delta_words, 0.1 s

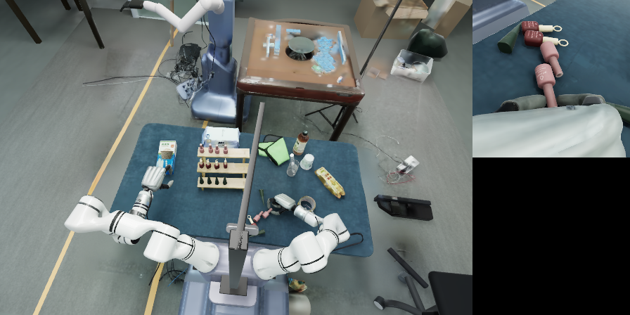R 215 1315 493, -70 64 -31, -49 -13 86, 13, tips -2 103 115, -12 121 140, -19 82 91, -37 86 78, -52 84 64. L -281 1024 539, 44 79 42, -14 -40 91, 27, tips -30 93 118, -27 116 153, -7 83 92, 3 93 75, 22 92 73. Camera 1327, 2 84 54, 100 -2 0

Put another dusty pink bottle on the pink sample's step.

R left 2 near 1 tipaway 0 close 13 L right 0 tipaway 0 open 5t500500500i500500500
